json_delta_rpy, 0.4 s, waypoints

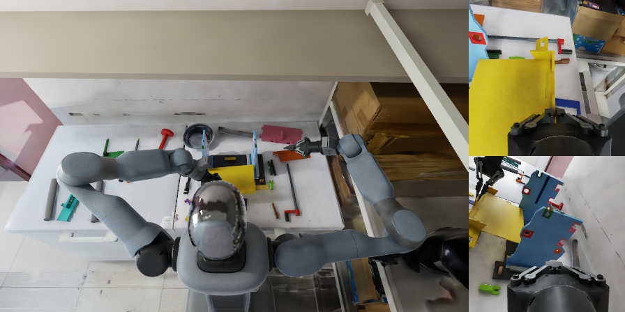R 504 -273 241, 35 76 -55, 89 -10 44, 0. L 326 -6 136, -10 -62 -78, -99 -1 13, 5. Camera -174 -43 1177, 56 1 -83, 1 -100 -1

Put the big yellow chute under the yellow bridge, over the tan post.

{"right": {"position": {"x": 0.1, "y": 0.2, "z": -0.1}}, "left": {"position": {"x": 10.4, "y": -3.6, "z": -5.0}, "rotation": {"roll": 4.3, "pitch": -1.3, "yaw": 0.3}, "grip": 0.00}}
